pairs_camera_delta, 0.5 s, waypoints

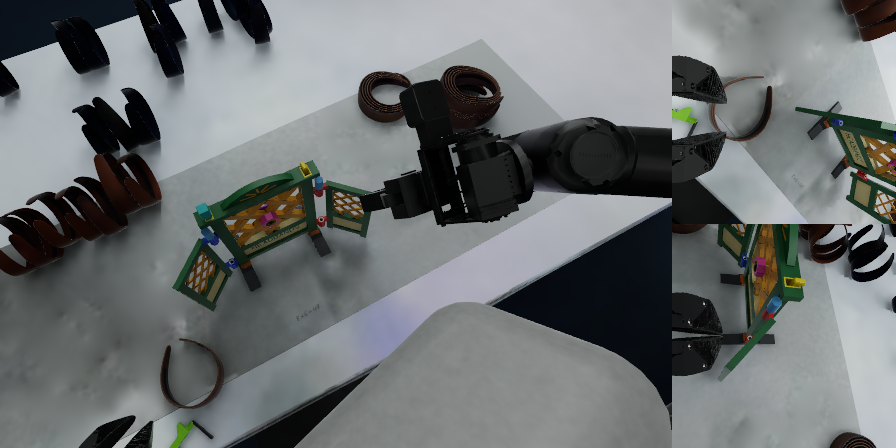R 52 -38 671, -44 4 90, 85 -30 43, 0. L -309 315 630, 25 -30 92, 96 15 -21, 29. Camera 872, 0 -38 -93

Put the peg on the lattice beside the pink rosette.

R: position x=+0 y=+0 z=+0 | L: position x=-20 y=+65 z=+35 rotation rx=+2.1 ry=+1.3 rz=+8.9 grip=+1
